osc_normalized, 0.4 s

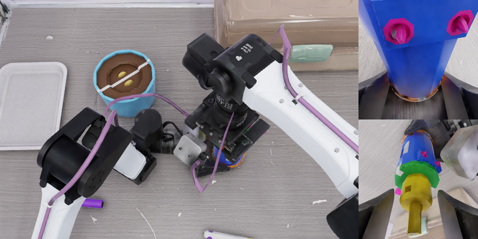R 307 -66 165, -6 6 -100, 67 75 1, 67. L 310 -60 20, -5 -100 -3, -100 5 0, 76. Camera 0 8 856, 42 4 -90, 2 -100 -4

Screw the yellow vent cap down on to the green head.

[-0.001, 0.003, -0.002, 0.000, 0.000, 0.000, -0.52, 0.000, 0.000, 0.000, 0.001, 0.002, -0.004, -0.43]
